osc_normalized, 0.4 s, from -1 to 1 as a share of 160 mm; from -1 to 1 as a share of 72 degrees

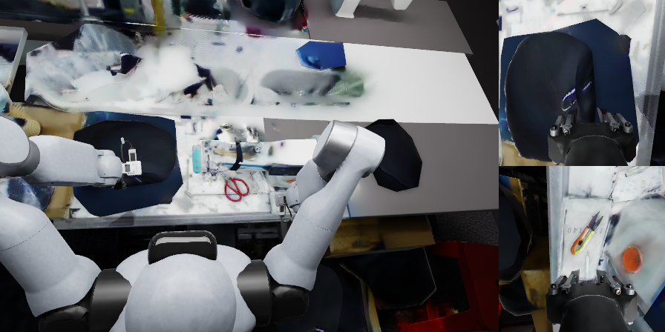R 339 -460 55, 28 -39 -88, 96 14 25, 35. L 418 234 82, 27 3 -96, -96 -10 -27, 42. Camera 0 -11 1137, 40 -19 -90, -8 -98 18

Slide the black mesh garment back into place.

[-0.015, 0.000, 0.046, 0.000, 0.000, 0.000, 0.20, -0.003, -0.002, -0.002, 0.000, 0.000, 0.000, 0.05]
